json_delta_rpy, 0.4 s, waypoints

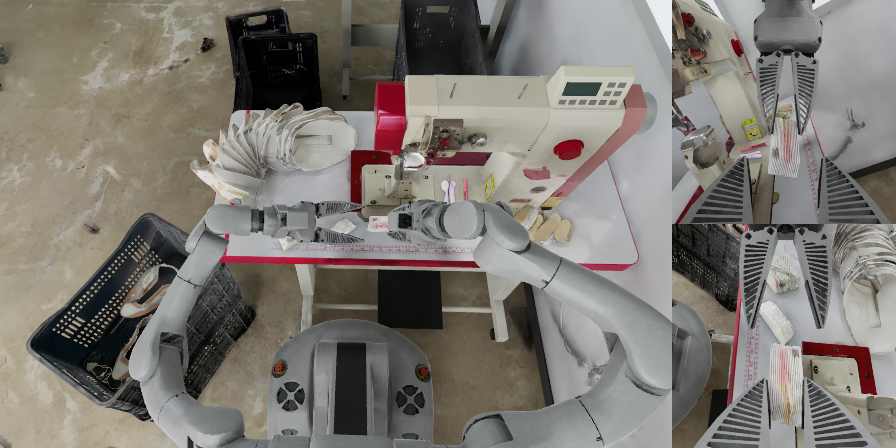R 538 -97 153, 42 38 -83, 89 0 45, 36. L 543 -10 146, 13 -96 -26, -90 -1 -44, 75. Camera 1 11 1124, 48 3 -88, 3 -100 -2

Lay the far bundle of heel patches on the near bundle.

{"right": {"position": {"x": 0.5, "y": -1.3, "z": -1.0}, "rotation": {"roll": 0.0, "pitch": 0.2, "yaw": 0.0}, "grip": 0.00}, "left": {"position": {"x": 3.7, "y": -42.8, "z": -12.3}, "rotation": {"roll": -0.2, "pitch": 0.2, "yaw": 0.0}, "grip": 0.63}}
